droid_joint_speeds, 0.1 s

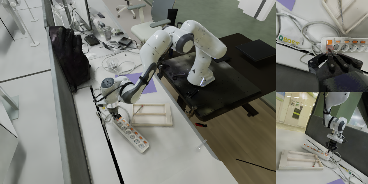R joints 2 52 6 -77 -6 130 -12, 730 85 76, 0 0 -100, -35 94 0, 0. Camera 826 691 1018, -26 -60 -75, -92 40 0

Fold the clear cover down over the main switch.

[-0.04, -0.22, 0.01, -0.38, 0.00, 0.16, -0.01, 1.00]
